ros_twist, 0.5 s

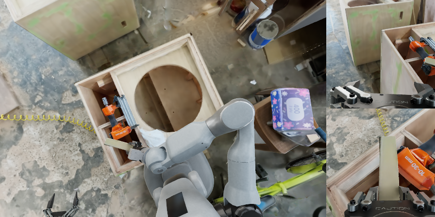R 351 143 828, 28 48 -83, 76 -64 -12, 39. L 296 457 954, 76 -29 -58, -36 -93 0, 101. Camera 419 -96 1807, 4 -2 -100, -43 -90 0

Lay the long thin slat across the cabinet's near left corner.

right_twist: {linear: {x: -0.097, y: 0.110, z: -0.071}, angular: {x: -0.07, y: 0.05, z: 0.00}}
right_gripper: {position: 0.000}
left_twist: {linear: {x: 0.000, y: 0.000, z: 0.000}, angular: {x: 0.00, y: 0.00, z: 0.00}}
left_gripper: {position: 0.101}
